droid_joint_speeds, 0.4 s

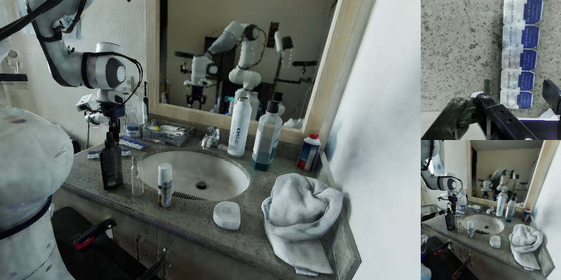R joints 15 4 22 -139 -1 143 74, 389 296 50, -2 2 -100, 60 80 1, 63. Camera -43 -355 389, 81 46 -38, 53 -85 10

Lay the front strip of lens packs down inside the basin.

[0.02, 0.00, -0.01, 0.00, 0.00, 0.00, 0.01, 0.28]
